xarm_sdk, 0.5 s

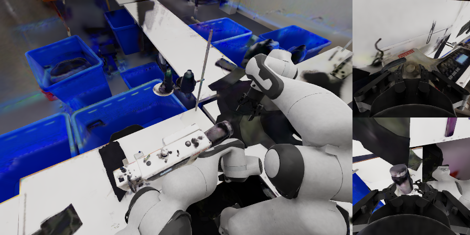R 399 -542 373, -19 36 -91, -96 13 25, 85. L 333 -271 132, 55 47 -69, 0 83 56, 44. Camera 149 0 1004, 52 -27 -81, -46 -89 0
right.set_servo_cartesian([399.3, -541.8, 373.4, 164.9, 18.8, -102.7])
right.set_gripper_position(849)
left.set_servo_cartesian([333.3, -270.5, 131.8, 141.3, 27.1, 160.2])
left.set_gripper_position(439)

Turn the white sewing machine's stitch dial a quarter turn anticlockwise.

right.set_servo_cartesian([399.4, -541.7, 373.3, 165.0, 18.8, -102.7])
left.set_servo_cartesian([350.1, -263.6, 119.0, 139.8, 26.4, 159.1])
left.set_gripper_position(438)
